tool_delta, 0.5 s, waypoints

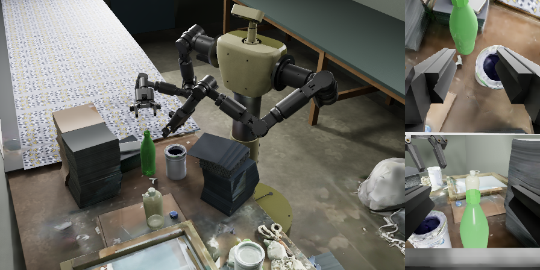R -280 1090 1765, 15 14 -98, -99 0 -15, 77. L -155 1089 1612, -42 83 38, 67 0 75, 42. Camera 1385, 0 56 83, 100 0 0

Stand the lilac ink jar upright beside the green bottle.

R498500502500500500501 L512499467500500500502
